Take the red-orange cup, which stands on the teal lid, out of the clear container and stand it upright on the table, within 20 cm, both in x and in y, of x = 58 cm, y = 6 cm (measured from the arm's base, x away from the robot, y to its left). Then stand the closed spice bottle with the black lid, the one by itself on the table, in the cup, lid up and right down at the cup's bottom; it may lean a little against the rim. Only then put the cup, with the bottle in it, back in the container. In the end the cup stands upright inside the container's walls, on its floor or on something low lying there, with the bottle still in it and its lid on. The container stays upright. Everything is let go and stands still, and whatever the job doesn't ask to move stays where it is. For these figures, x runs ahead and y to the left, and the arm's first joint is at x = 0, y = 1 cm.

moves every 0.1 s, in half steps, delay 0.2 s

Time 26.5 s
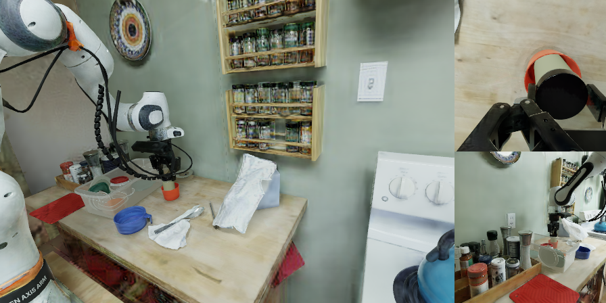C520 R429606471497600500409498541061e395473379

R505512512501502498514
R504510509499502498505
R504508507
R503504505
hold
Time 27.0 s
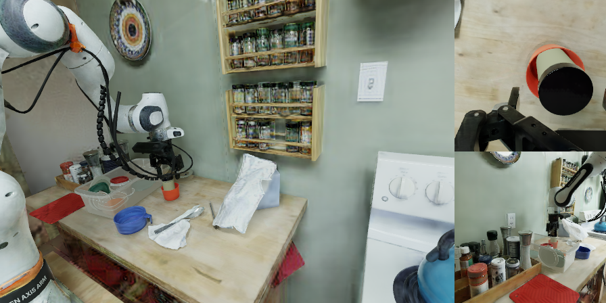C520 R429607472500600500409500541088e396473380

hold
R499496498
R499496498
R499498496
R496514491
R496526486
R494536484
R494536484
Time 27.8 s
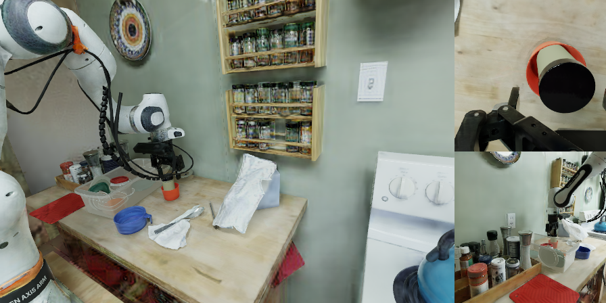C520 R430608473500600500409500542088e396474382

R495534488
R496528491
R498526493
R498524493
R498524493
